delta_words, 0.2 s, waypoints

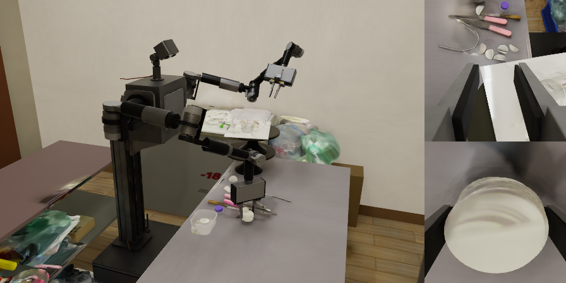R 159 900 1499, 0 100 0, 91 0 42, 56. L 319 453 1949, -35 80 -48, -90 -14 41, 22. Camera 941, 0 34 94, 100 0 0

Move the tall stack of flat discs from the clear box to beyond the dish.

R left 1 down 11 tipaway 0 close 2 L right 0 open 1
